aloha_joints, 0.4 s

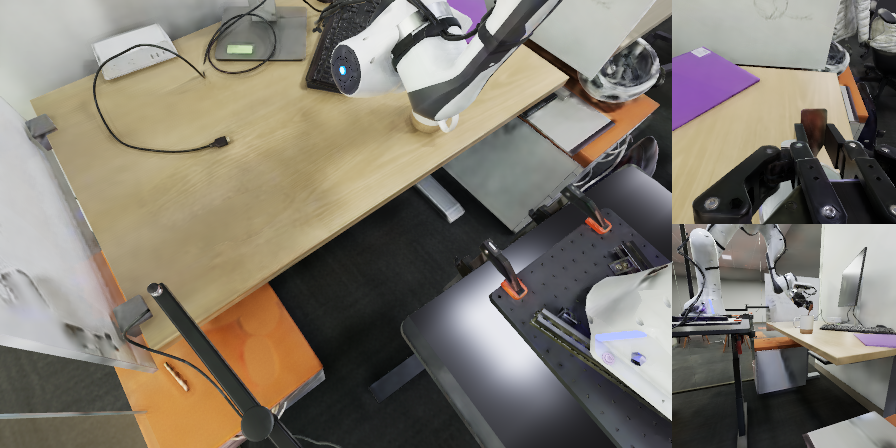R joints 8 37 2 -118 -77 109 -30, 547 -124 162, 10 -91 -41, -99 -12 3, 22. Camera 163 445 676, 37 -26 -89, -56 -83 1
[0.135, 0.651, 0.037, -2.061, -1.340, 1.908, -0.517, 0.26]

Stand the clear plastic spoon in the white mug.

[0.144, 0.696, 0.038, -2.039, -1.340, 1.911, -0.459, 0.00]
